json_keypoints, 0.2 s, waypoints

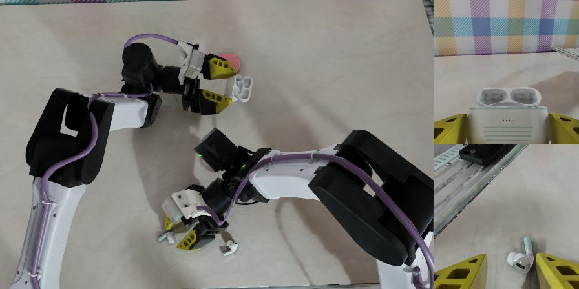R 158 73 26, -49 75 -45, 85 52 -5, 37. L 440 -39 90, -21 -98 3, -98 21 2, 59. Camera -10 -6 795, 42 -1 -91, -4 -100 -1
{"right": {"points": [217.0, -17.0, 80.7, 134.1, 57.5, 27.8, 182.9, 87.6, 24.8]}, "left": {"points": [465.9, 77.7, 86.5, 401.5, -31.0, 90.5, 479.1, -48.0, 88.8]}}

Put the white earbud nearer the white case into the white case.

{"right": {"points": [216.4, -7.1, 71.8, 136.0, 67.5, 15.0, 185.7, 97.4, 13.6]}, "left": {"points": [465.3, 77.8, 85.6, 407.5, -32.5, 89.9, 473.2, -46.5, 88.8]}}
